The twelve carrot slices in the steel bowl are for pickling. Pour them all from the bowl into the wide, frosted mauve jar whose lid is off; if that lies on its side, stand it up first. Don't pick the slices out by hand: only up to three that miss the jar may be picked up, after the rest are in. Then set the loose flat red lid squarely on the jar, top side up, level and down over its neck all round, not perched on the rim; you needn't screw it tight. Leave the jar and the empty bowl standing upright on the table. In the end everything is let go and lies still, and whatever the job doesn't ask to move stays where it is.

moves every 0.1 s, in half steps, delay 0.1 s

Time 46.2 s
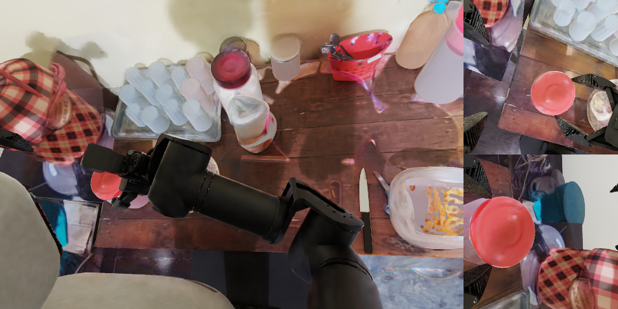C565 R382649295420559512515501599091e507616253 L349619296517599504526499403092e315556214

R500502502498498484500
R500502500498498484500
R500502500498500488500
R500506500499500492500
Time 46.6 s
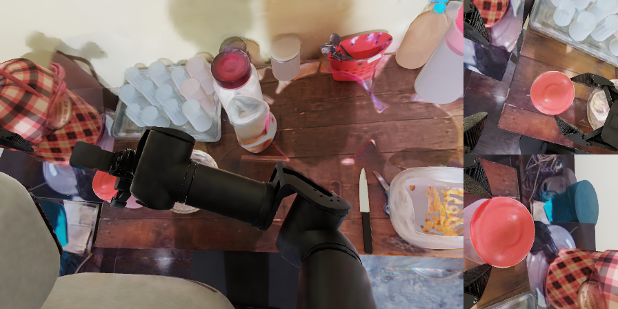C565 R382650295426567510514500599091e503613258 L349619296517599504526499403092e315556214

R500508500
R502506500e508490513
R502504498e510490513
R504504501
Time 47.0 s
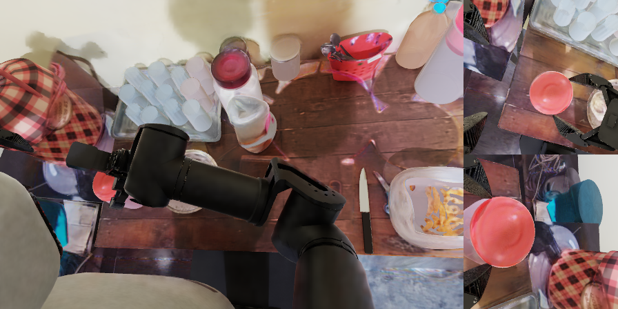C565 R382651295427568510514500599091e502612260 L349619296517599504526499403092e315556214

R504504501500500500514
R504502501
R504504499
hold
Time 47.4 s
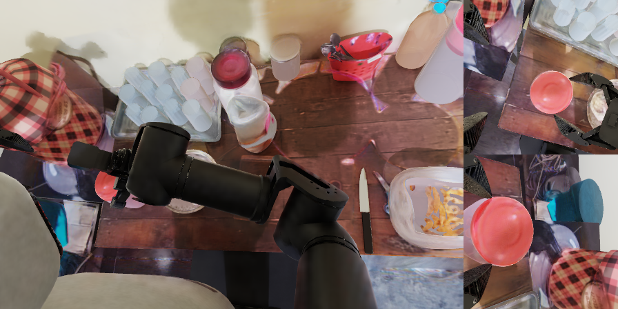C565 R383651295427568510514500599092e503611260 L349619296517599504526499403092e315556214

hold
R508498499
R516494498
R526484496
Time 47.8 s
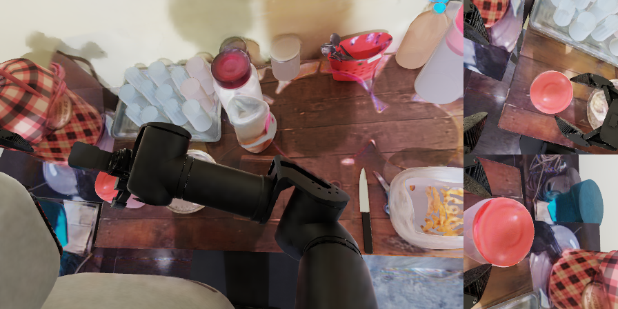C565 R384651295427568510514500599092e505611260 L349619296517599504526499403092e315556214

R532474496
R538456497
R542444496e531484516
R532446499e527480518
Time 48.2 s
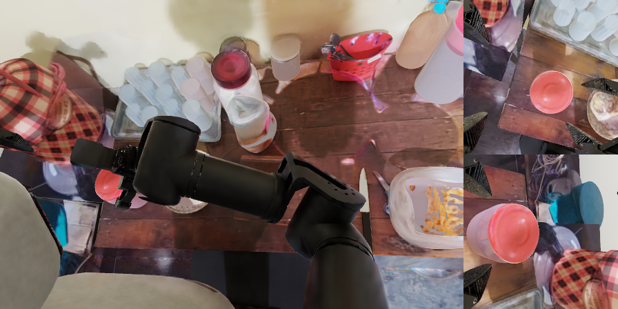C565 R391643292427568509513502599092e509611261 L349619296517599504526499403092e315556214

R525458507
R513478504
R503490504
hold
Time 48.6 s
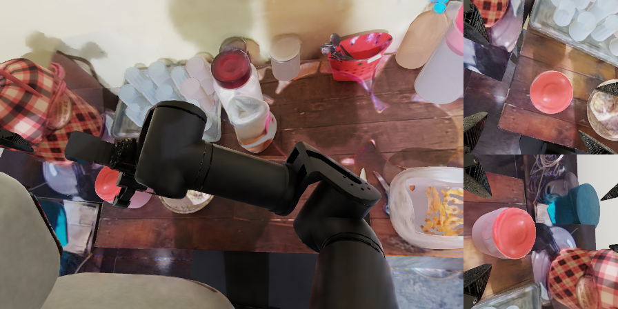C565 R394638293427568509514501599092e512609263 L349619296517599504526499403092e315556214

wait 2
R496500501500500500494
R492500499500500500494
R484500498500500500494
R477502497500500500487
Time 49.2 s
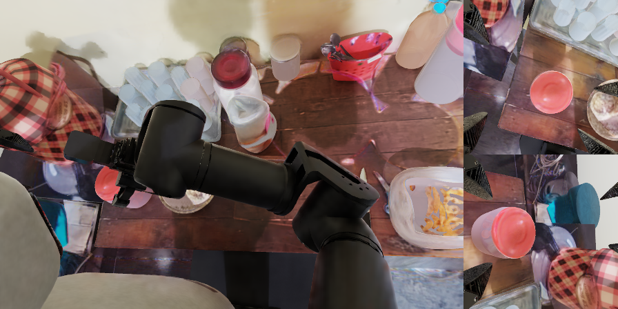C565 R393638293427568510514501599087e511608264 L349619296517599504526499403092e315556214

R477504497502500500487e490484518
R477504497502500500487e495480521
R482504501500500498487
R478504499500500500487
